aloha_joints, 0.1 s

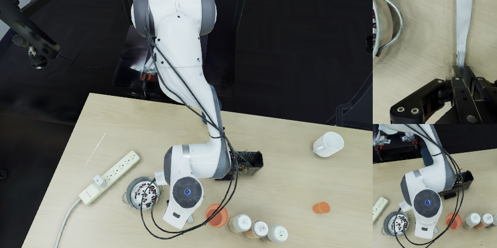R joints 15 56 -4 -79 3 130 -13, 684 144 15, -9 -4 -99, -38 92 0, 11. Camera 817 164 893, -46 -5 -89, -11 99 0
[0.261, 0.981, -0.066, -1.376, 0.051, 2.265, -0.230, 0.12]

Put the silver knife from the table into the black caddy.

[0.272, 0.851, -0.074, -1.436, 0.049, 2.186, -0.227, 0.00]
